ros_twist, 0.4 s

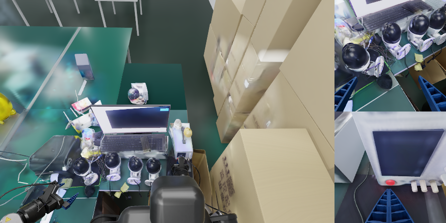R 494 -120 26, 82 5 -57, 6 -100 -1, 0. L 239 506 268, 70 -41 -58, -50 -87 1, 101. Camera -54 15 1294, 63 -4 -77, -3 -100 3

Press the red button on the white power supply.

right_twist: {linear: {x: 0.016, y: -0.001, z: -0.005}, angular: {x: 0.00, y: 0.00, z: 0.00}}
right_gripper: {position: 0.000}
left_twist: {linear: {x: 0.000, y: 0.000, z: 0.000}, angular: {x: 0.00, y: 0.00, z: 0.00}}
left_gripper: {position: 0.101}
